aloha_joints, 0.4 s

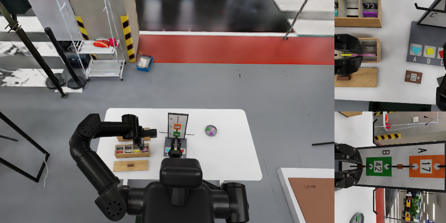R joints -15 -20 65 -104 -26 1 -68, 462 -5 143, 98 -5 -17, -5 -100 0, 9. L joints -125 43 -144 -117 64 42 -25, 397 223 126, 2 -10 -99, -100 -9 -1, 5. Camera -123 37 1324, 57 2 -82, 4 -100 0
[-2.190, 0.746, -2.518, -2.039, 1.123, 0.725, -0.434, 0.05, -0.255, -0.353, 1.140, -1.808, -0.458, 0.025, -1.192, 0.10]

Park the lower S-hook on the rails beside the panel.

[-2.164, 0.738, -2.517, -2.024, 1.117, 0.715, -0.424, 0.00, -0.239, -0.366, 1.153, -1.846, -0.446, 0.040, -1.215, 0.00]
